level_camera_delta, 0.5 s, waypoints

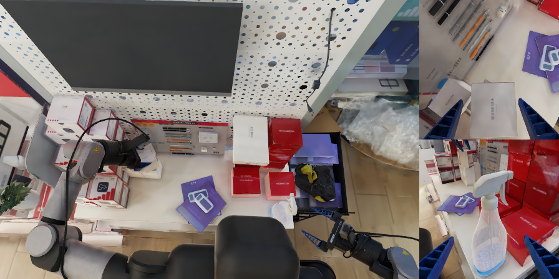R 381 997 103, -80 29 52, 54 0 84, 91. L -265 964 354, 46 84 28, 52 0 -86, 70. Camera 1200, 0 91 41, 100 0 0

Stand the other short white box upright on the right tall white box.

R499501500500499500500 L490478489500499500501
